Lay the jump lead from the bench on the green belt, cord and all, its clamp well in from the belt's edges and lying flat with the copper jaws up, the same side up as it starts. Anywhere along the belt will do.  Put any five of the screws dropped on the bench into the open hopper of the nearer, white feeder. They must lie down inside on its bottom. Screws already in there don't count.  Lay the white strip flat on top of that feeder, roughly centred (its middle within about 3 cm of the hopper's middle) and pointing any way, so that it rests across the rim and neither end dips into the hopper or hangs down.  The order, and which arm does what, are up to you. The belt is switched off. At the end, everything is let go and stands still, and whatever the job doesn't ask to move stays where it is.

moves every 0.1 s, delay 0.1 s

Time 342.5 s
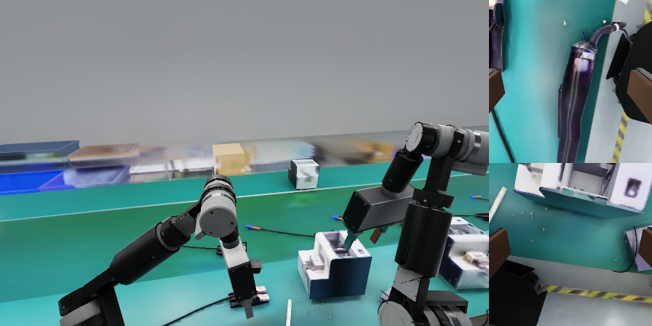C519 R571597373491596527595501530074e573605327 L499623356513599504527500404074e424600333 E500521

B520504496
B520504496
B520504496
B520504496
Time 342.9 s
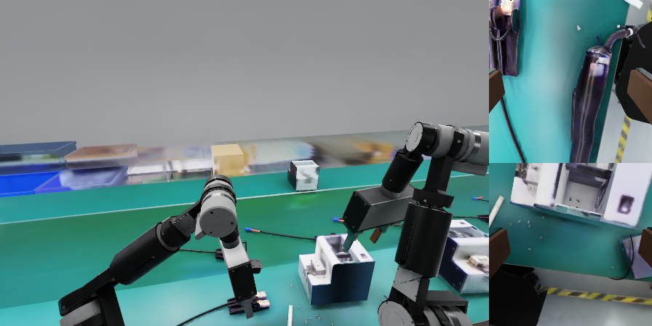C520 R569596372491596527595501530074e570604326 L497622355513599504527500404074e421599333 E500521

B520504497
B520504496
B520504496
B520504496
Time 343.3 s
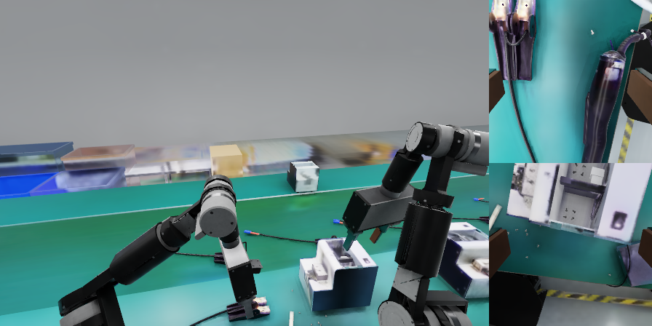C520 R572599369491596527595501531074e573606323 L500624351513599504528500404074e424601328 E500521

B520504496
B520504497
B520504497
B520504497
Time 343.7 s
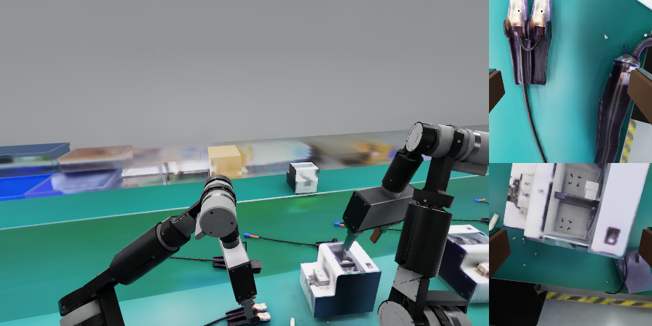C520 R573599372491596527595501530074e574607325 L501625354513599504528500404074e425601332 E500521

B520504496
B520504496
B520504496
B520504497
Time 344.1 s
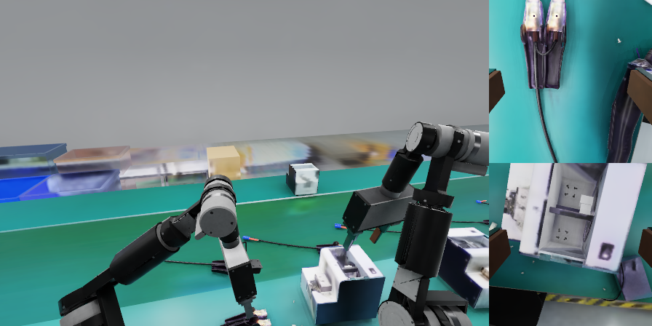C519 R570597372491596527596501529074e571605326 L497623355513599504527500404074e422599334 E500521

B520504497
B520504497
B520503496
B520503496
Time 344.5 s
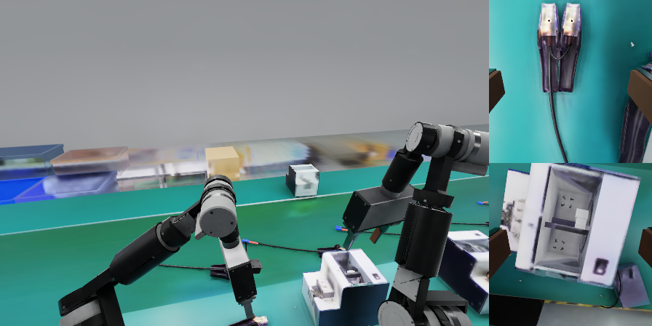C520 R570595368491596527596501529074e571603322 L498621351513599504527500404074e422598329 E500521

B520503496
B515502497
B511502498
B506501499
